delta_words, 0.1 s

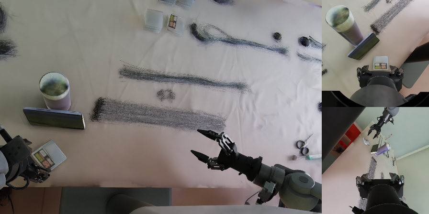R 333 683 103, -76 45 46, -11 -79 60, 89. L -104 778 55, 23 95 20, 65 0 -76, 88. Camera 850, 30 92 27, 95 -31 0

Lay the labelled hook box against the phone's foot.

R right 0 open 1 L right 5 down 1 near 5 tipaway 0 open 1
